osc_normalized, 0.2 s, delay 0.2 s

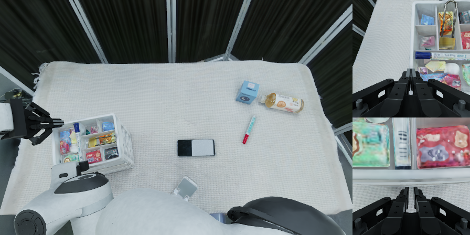R 303 249 129, 36 4 -93, 16 -99 2, 10. L 457 336 263, 32 -43 -85, -94 -21 -25, 1. Camera 243 -39 851, 36 -1 -93, -2 -100 1

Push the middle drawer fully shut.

[0.000, 0.000, 0.000, 0.000, 0.000, 0.000, 0.77, 0.000, 0.000, 0.000, 0.000, 0.000, 0.000, 1.00]
